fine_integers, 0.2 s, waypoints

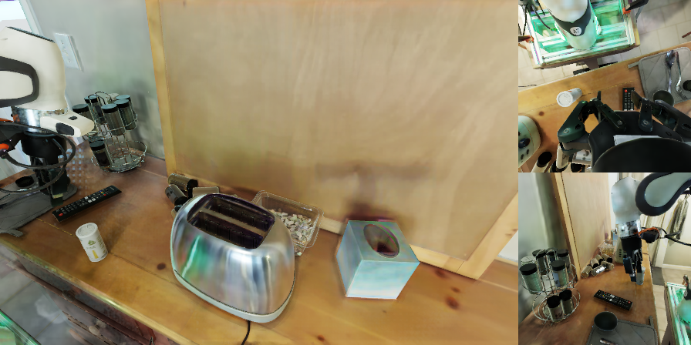R 275 71 125, -23 8 -97, 21 98 3, 69. Camera 81 -555 536, 74 34 -57, 45 -89 5
27510,7055,12525,-3075,-28798,-859,6904

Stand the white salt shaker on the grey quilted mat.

27861,2266,12600,-3062,-28459,-678,6927
